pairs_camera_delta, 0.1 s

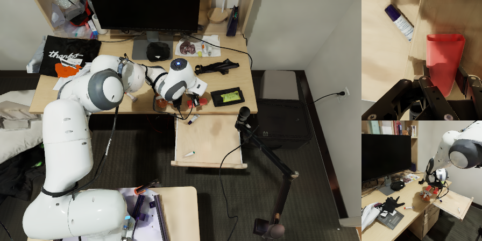R 88 -100 1238, 28 38 88, -24 -86 44, 39. Camera 1080, 0 -45 -89

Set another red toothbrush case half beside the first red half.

position x=-1 y=-1 z=-1 rotation rx=+0.1 ry=+0.1 rz=-0.2 grip=-38
